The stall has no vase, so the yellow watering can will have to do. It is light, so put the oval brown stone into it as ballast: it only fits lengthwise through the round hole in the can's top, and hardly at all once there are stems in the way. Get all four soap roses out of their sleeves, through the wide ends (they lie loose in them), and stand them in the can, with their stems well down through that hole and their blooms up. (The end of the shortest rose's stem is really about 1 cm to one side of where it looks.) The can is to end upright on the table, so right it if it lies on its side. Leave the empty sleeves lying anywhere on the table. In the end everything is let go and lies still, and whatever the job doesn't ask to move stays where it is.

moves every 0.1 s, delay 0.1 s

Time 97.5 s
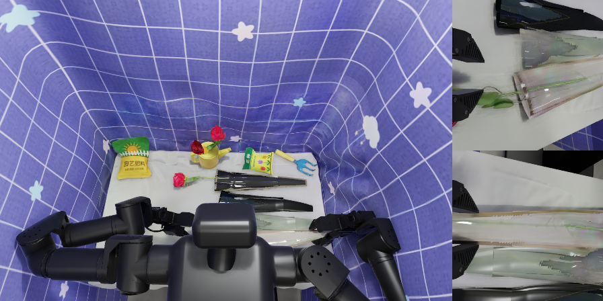C560 R591785315467594498492499600045e616706230 L477790319555584500484510402038e367712289

R507528485500505507490 L502502478492490498500
R506526485499505506490 L501503478493491498500
R503515491499503504490e501498500 L501502487496495499500
R502512494500502503490e502498502 L500501493
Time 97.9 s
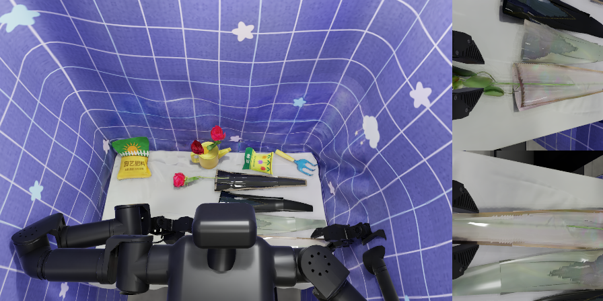C560 R594795309459591499498500600045e614707228 L478791312557582500498501400035e367708287

R502513494500501503490
R502514493499502503490
R502511496500502503490
R501508498
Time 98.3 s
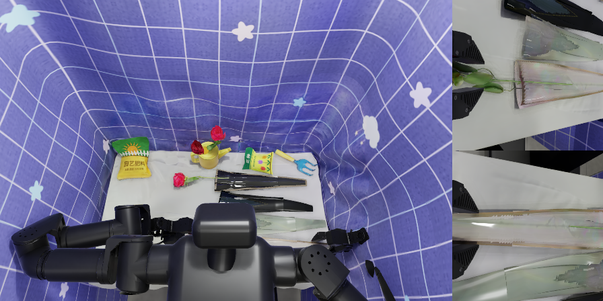C560 R595799307456590500500500600045e615706228 L478791311557582499498500400035e367707287

R501507498500501502490
R500507498
R501507499500501502490
R501506499
